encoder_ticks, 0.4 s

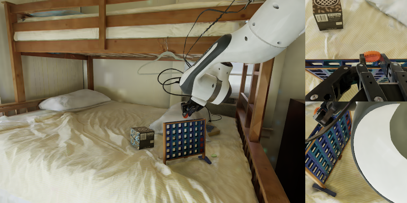R joints 55 30 -63 -122 61 170 149, 682 -137 374, 58 -24 -78, -36 -93 2, 29. Camera 193 593 609, 70 -68 -20, -69 -72 4
2678,2391,1330,661,2737,3979,3746,29

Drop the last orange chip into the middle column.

2676,2397,1330,665,2738,3976,3747,0
